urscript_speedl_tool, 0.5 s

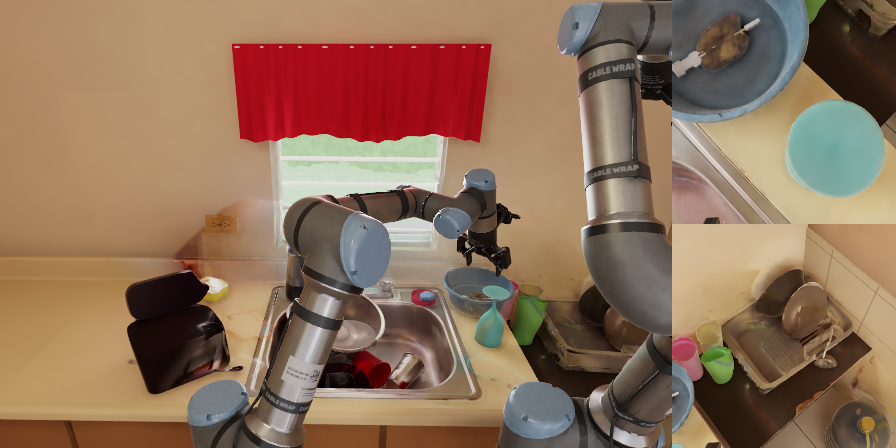R 644 163 917, 38 82 43, 75 0 -66, 87. L 424 617 1100, 23 94 23, 71 0 -71, 87. Camera 875, 0 40 92, 100 0 0

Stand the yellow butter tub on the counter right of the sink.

speedl(in_tool([0.000, 0.000, 0.000, 0.00, 0.00, 0.00]), a=5) # right
rq_move(1) # right
speedl(in_tool([-0.099, -0.081, -0.138, 0.04, -0.03, -0.06]), a=5) # left
rq_move(0) # left
